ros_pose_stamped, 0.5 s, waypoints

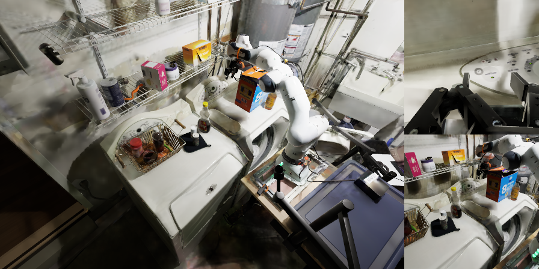R 769 -163 155, 11 13 -99, -1 99 13, 56. Camera -208 868 988, 53 -42 -74, -60 -80 2
pose: {position: {x: 0.7687, y: -0.1627, z: 0.1548}, orientation: {x: 0.001, y: 0.996, z: 0.067, w: 0.053}}
gripper: {position: 0.0564}

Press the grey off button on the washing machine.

pose: {position: {x: 0.7803, y: -0.1669, z: 0.1340}, orientation: {x: 0.014, y: 0.996, z: 0.068, w: 0.057}}
gripper: {position: 0.0563}
